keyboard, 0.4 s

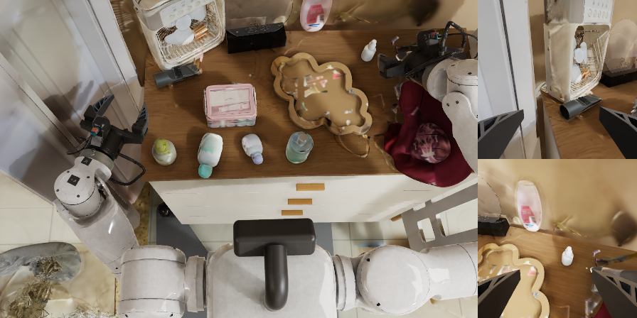R 369 869 516, -20 67 72, 96 0 27, 76. L -262 963 438, 26 25 93, 96 -2 -27, 90. Camera 1083, 1 96 30, 100 -1 0

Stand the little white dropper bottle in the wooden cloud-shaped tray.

R> d2 f38 w47 k10 e1 l2 x33 L> a18 s57
